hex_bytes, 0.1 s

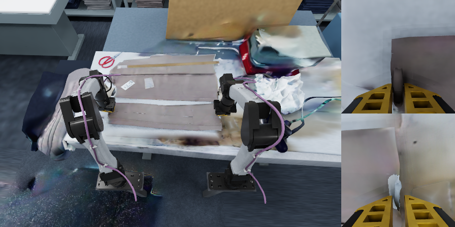R 247 840 441, 2 100 5, 100 -2 -5, 8. L -335 844 470, -1 100 2, 100 1 -5, 8. Camera 880, -1 88 47, 100 2 0

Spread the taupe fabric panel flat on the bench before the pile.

800800800800800800FFF7FD7FF8087FB7F07FEFFF
